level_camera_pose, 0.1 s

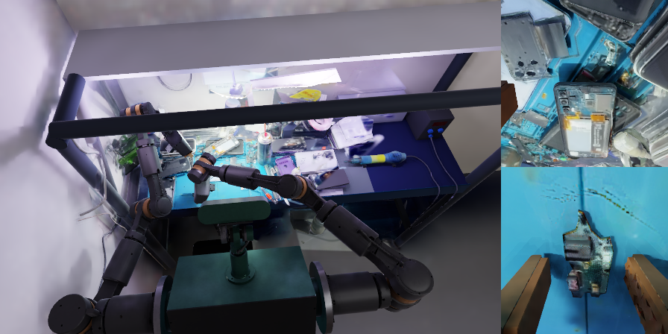R -231 1095 570, -28 96 6, 6 8 -100, 31. L -277 987 713, 22 96 15, -58 0 82, 72. Camera 1111, -2 85 53, 100 2 0
R442774392472596506506508400031 L431747428522596515442500582072

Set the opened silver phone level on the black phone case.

R442774392472596506506508400030
